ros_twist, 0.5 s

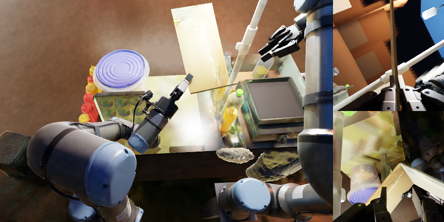R 390 -341 515, -6 66 -74, -94 21 27, 38. L 381 -99 428, 71 -64 29, -45 -11 88, 5. Camera -85 -7 984, 51 0 -86, -5 -100 -2

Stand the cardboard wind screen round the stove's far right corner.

right_twist: {linear: {x: 0.002, y: 0.042, z: 0.027}, angular: {x: 0.19, y: 0.71, z: -0.41}}
right_gripper: {position: 0.038}
left_twist: {linear: {x: -0.030, y: -0.071, z: 0.002}, angular: {x: -0.75, y: -0.25, z: -0.11}}
left_gripper: {position: 0.000}
